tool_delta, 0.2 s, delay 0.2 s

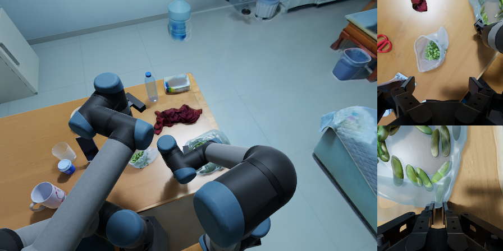R -57 1002 389, 10 99 1, 16 0 -99, 13. L -240 728 431, -2 100 -2, 77 0 -64, 85. Camera 1027, 0 84 55, 100 0 0

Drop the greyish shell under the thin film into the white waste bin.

R521501440500494499500
